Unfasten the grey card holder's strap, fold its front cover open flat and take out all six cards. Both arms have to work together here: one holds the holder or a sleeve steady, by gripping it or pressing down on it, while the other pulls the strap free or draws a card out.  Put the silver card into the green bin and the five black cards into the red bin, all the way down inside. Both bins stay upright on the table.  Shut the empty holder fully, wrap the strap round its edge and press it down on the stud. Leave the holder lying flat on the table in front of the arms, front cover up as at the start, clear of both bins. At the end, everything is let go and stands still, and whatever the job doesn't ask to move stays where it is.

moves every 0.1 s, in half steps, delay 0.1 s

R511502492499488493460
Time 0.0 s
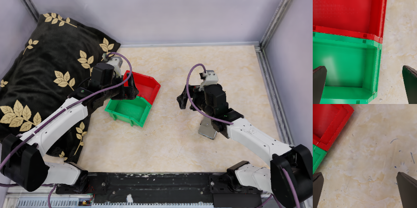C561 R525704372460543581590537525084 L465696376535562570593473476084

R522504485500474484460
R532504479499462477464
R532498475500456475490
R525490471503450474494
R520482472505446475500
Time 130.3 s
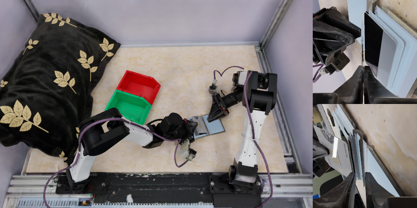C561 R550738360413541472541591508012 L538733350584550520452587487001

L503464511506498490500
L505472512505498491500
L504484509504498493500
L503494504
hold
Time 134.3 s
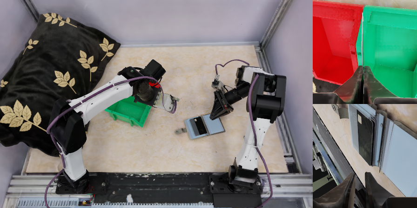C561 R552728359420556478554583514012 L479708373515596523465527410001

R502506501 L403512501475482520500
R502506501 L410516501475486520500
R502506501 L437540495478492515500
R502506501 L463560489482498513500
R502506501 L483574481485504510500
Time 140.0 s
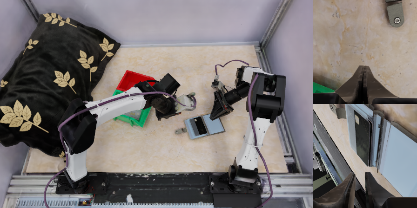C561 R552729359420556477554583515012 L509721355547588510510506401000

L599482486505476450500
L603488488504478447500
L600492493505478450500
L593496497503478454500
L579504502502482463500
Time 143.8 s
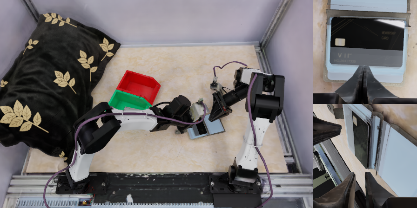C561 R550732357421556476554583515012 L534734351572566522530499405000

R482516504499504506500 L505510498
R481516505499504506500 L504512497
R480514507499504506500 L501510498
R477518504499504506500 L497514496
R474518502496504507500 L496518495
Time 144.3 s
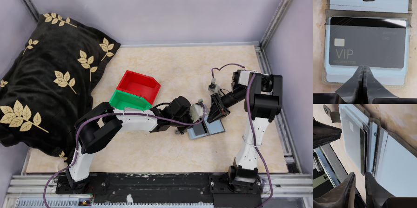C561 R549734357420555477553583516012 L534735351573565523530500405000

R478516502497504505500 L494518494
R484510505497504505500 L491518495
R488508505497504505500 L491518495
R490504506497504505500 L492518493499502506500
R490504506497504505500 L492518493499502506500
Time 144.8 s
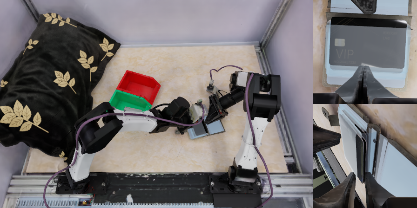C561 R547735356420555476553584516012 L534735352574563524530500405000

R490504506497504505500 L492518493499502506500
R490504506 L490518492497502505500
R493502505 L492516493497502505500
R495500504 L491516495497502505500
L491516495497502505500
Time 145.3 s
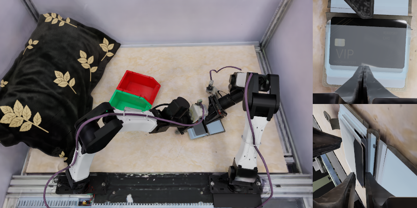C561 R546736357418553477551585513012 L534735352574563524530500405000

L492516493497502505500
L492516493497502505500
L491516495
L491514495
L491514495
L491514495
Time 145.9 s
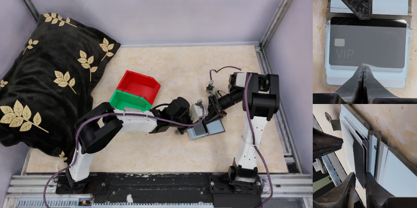C561 R546736357418552477551585513012 L534735351574563523530500405000

L491514495
L492514493
L492514493
L492514493
L491514495
L491514495
L491514495
R502504501 L492514493
R501506503 L492514493
R499508502498498499500 L492514493
R495510502 L491514495
R491510500498496499500 L491514495
R490508497 L491514495
R494506499 L492514493
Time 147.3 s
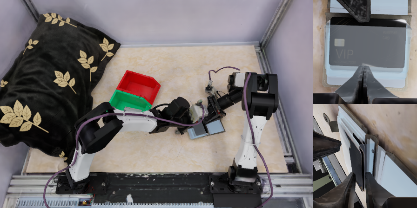C561 R545737357418552475551585513012 L534735351574563523530501404000

R497506501 L492514493
R500504500 L492514493
L491514495
L491514495
L491514495
L492514493
L492514493
L492514493
L491514495
L491514495
L491514495
L492514493
L492514493
L492514493
R498502499498498499500 L491514495
L491514495
L491514495
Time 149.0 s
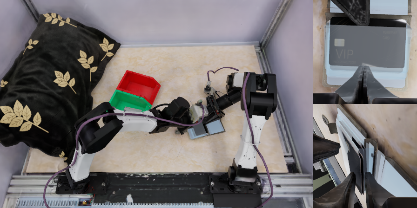C561 R544738357419552475551585513012 L534735351574563523530501404000

L492514493
R501498498500498500495 L492514493
R501498498500498500495 L492514493
R501498498498498499495 L491514495
R501498498498500499495 L491514495
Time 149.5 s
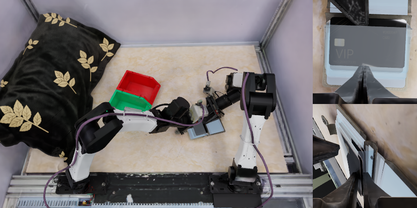C561 R544738357419552475551585513007 L534735351574563523530501404000

R501498498498500499495 L491514495
R501498498500500500495 L492514493
R501500498500500500506 L492514493
L492514493
L491514495
L491514495
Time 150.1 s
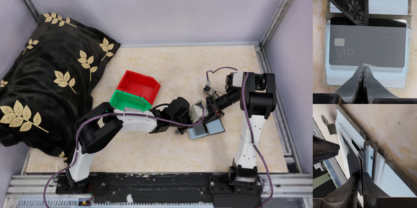C561 R544738357419552474551585513006 L534735351574563523530501404000

L492514493
L492514493
L492514493
L491514495
L491514495
L491514495
L492514493
L492514493
L492514493
R505498498499500502500 L491514495
R511498501498502503500 L491514495
R513498501 L492514493
R517496502499502506500 L492514493
R521496503499502506500 L492514493
R523496504499502506500 L491514495497498505500
R520496504 L491514495497498505500
R518496505 L490512497497498505500
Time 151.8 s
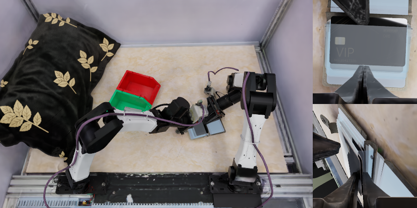C561 R545738357417549474548587512006 L535735351574563523529500404000

R515496506 L490512497497498505500
R515496506 L490512497497498505500
R515496506 L490510497497498505500
R512498507 L492510498
R506498506 L496504500
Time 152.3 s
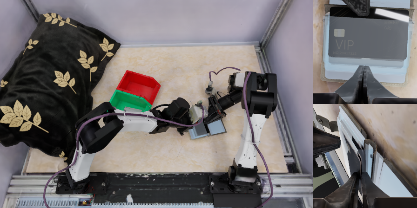C561 R547737357417549474548587512004 L534736351574564522529500404000

hold
R491502500502498501506
R492504498
R494504499
R494504499
R494504499
R494504499
R496504500
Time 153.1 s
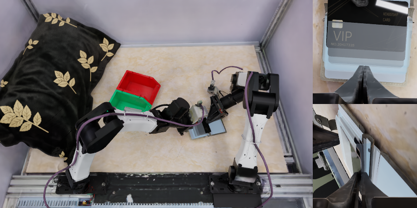C561 R548737358417550475548587512004 L534736351574564522529500404000

R496502500
R498502499
hold
R508500502501502503490
R513500505500502504497
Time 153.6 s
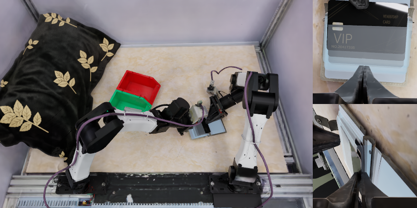C561 R547737358417549475548587512003 L534736351574564522529500404000

R519498506
R518498505
R525496509501502503498
R528494511501502503498
R532494513
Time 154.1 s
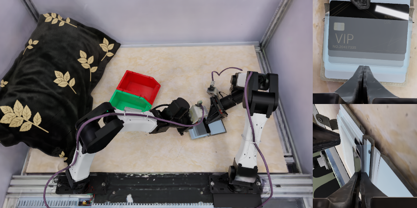C561 R548737357415546475545589511003 L534736351574564522529500404000

R530494512503502504498
R525494509
R519494506
R517494507
R514494508
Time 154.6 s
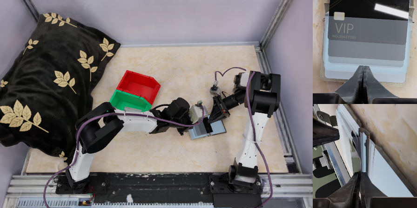C561 R550737358414545476543589511003 L534736351574564522529500404000

R514494508
R514496508
R514496508
R510498503
R505500503
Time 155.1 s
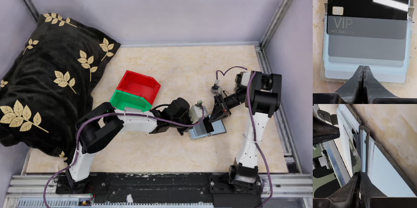C561 R552736359414545476543589511003 L534736351574564522529500404000

hold
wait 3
R499500502500500500514
R499500502500500500511
R499500502500500500509
hold
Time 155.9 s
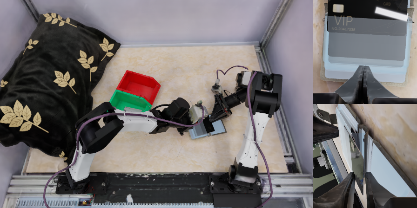C561 R552736359414545476544589512013 L534736351574564522529500404000

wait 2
R495502497497498501500
R491504495
R487504495497496501500
R487504495497494501500
R489502496
R489502496
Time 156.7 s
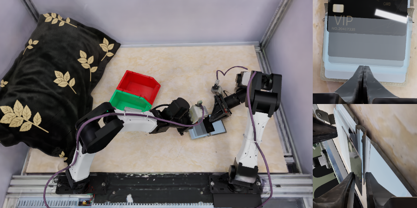C561 R552737359414545475543589511013 L534736351574564522529500404000

R490498497
R492496498
R494496499
R494496499
R494496499
R497496498
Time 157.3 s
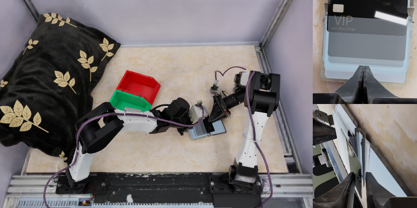C561 R551738359414545474543589512013 L534736351574564522529500404000

R499496497
R501496498
hold
hold
R501496498 L497502501499498502504
R500494500
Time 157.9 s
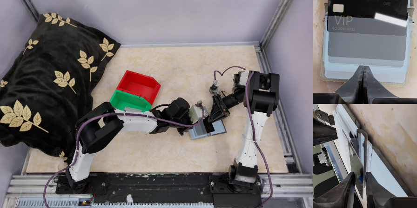C561 R551737359414544473543590512013 L534736351574564522529500404000

R500494500500502500495
R500494500501500498495
R500496500501500498494
R500496500501500498495
R500496500501502498495
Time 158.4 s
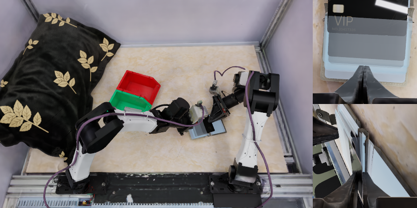C561 R551737358414544473543590511005 L534736351574564522529500404000

hold
R503502504
R503502504
R503502504504500497504
R514496508
R525492509
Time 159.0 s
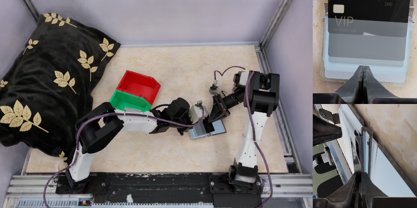C561 R550736358414544473543590510004 L534736351574564522529500404000

R536486513
R544480515
R546476512
R544474508
R535470503 L497478501
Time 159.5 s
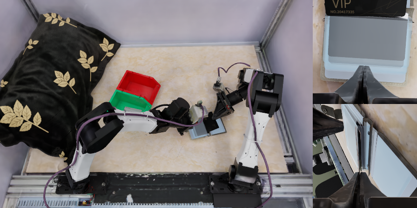C561 R556733361415546475545589512001 L534736351574564522529500404000

R528462499498498503504 L497456501
R515466494494498506500 L497450501
R509472491493498505500 L499446502
R505478491493500505500 L517424511506498490500
R504482493494500506500 L522416514509498487500
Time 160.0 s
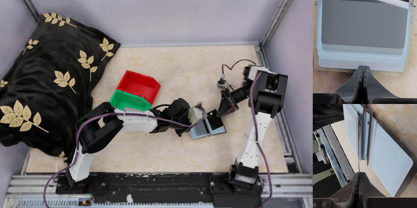C561 R559731362416547474545588514001 L531739349568570519529498404000

R505482496495500504500 L522412514510498485500
R505482496495500504500 L524412515509498484500
R504484497495502504500 L525412516510498483500
R500488496495502504500 L528412515511498481500
R499490493494500503500 L529412518511498481500
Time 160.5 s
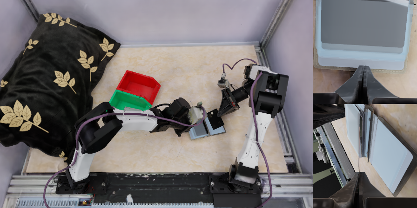C561 R560730362415547475544588515000 L530739349567572519529498404000

R495490493494500503500 L529412518511498481500
R495490493492500502500 L529412518511498481500
R495490493492500502500 L529416518511498481500
R495492493492500502500 L535420519513498477500
R495490493492500502500 L538428521514500476500
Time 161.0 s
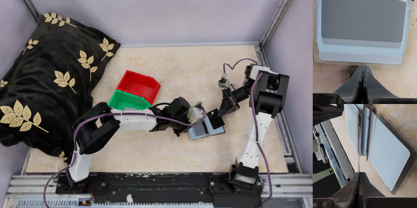C561 R560729362415547475544588515000 L529735348566573519530498405000

R496490491492500502500 L533446518511500481500
R496490491492500502500 L526468515508500486500
R496492491492500502500 L520488509505500491500
R496492491492500502500 L511498504503500495500
R496490491492502502500 L504504500
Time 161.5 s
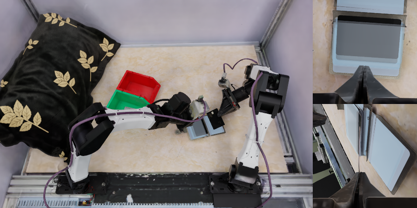C561 R560729362415547475544588515000 L533727351572566522530500405000

R496490491492502502500 L501508498
R496492491492502502500 L497512496
R496492491492500502500 L496514495
R496492491492500502500 L496514495
R496492491492500502500 L495514497
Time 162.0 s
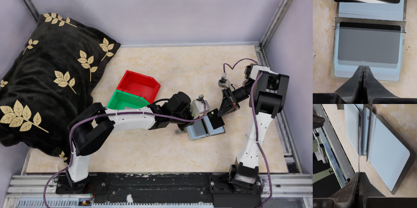C561 R560729362415547475544588515000 L534726351573564523530500405000

R498490492492502502500 L495514497
R498490492492502502500 L494514499
R498492492492500502500 L495514497
R486468508505500496490 L491514495510508506490
R479444525517502489500 L489516491521514507500
R480442528520502488500 L489514491524516506500
R476424544536502484500 L492504493531520506500
R476420555547502478500 L498488499538524501500
R482438557545502481500 L500480504535520499500
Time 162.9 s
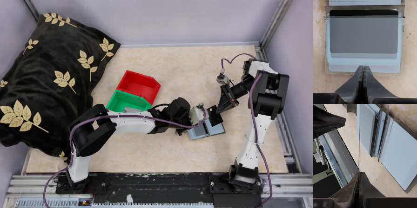C561 R556720364418552477549585519000 L531732348571566523522511403000

R471448569550502480500 L499476502539522499500
R461462579556502478500 L503466504543524496500
R466480577553504479500 L504460505539520496500
R452488590560502478500 L504458505539522496500
R447496601563504480500 L505456507540520494500
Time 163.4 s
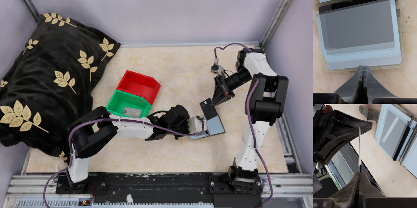C561 R548709365422560480555580525000 L530735347572565526509527404000

R444504606563504480500 L502460505540520494500
R433504609565504481500 L503464504539522496500
R427502611567504482500 L505462503539522496500
R428498613569506483500 L504460505540522494500
R423494615568506485500 L503460502540522494500
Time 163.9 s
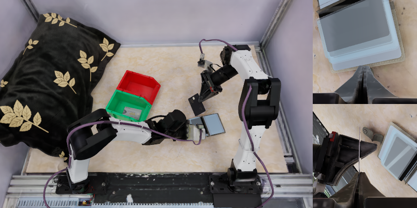C561 R534708370429569485561571534000 L529735346573562528497544410000

R419490617570506486500 L503460502541522495500
R420486620569508488500 L507458504540522494500
R414476626571508491500 L507458504540522494500
R409466632575508493500 L505458503540522494500
R430462630572508499500 L507458504532518495500
